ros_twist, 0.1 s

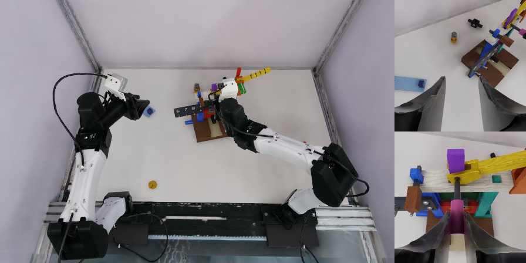R 367 -39 231, 94 22 -27, 23 -97 0, 16. L 318 229 320, 82 -55 -14, -54 -83 12, 37. Camera -185 27 990, 49 1 -87, 1 -100 -1

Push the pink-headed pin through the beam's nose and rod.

right_twist: {linear: {x: 0.011, y: 0.003, z: 0.001}, angular: {x: 0.00, y: 0.00, z: 0.00}}
right_gripper: {position: 0.000}
left_twist: {linear: {x: 0.000, y: 0.000, z: 0.000}, angular: {x: 0.00, y: 0.00, z: 0.00}}
left_gripper: {position: 0.037}
